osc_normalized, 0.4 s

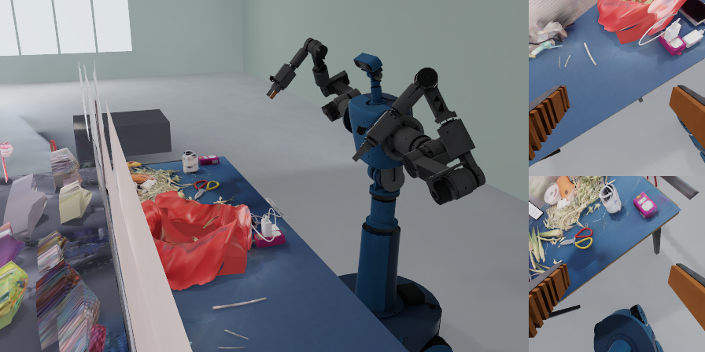R 360 -497 358, 63 1 -77, -42 -83 -36, 68. L 364 495 367, 65 -5 -76, -39 -88 -28, 68. Base. Head 0 34. Camera 966 1796 822, -23 -91 -34, -97 24 0

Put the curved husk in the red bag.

[0.000, 0.000, 0.000, 0.000, 0.000, 0.000, -1.00, 0.000, 0.000, 0.000, 0.000, 0.000, 0.000, -1.00, 0.116, -0.028, -0.019, 0.000, 0.000]
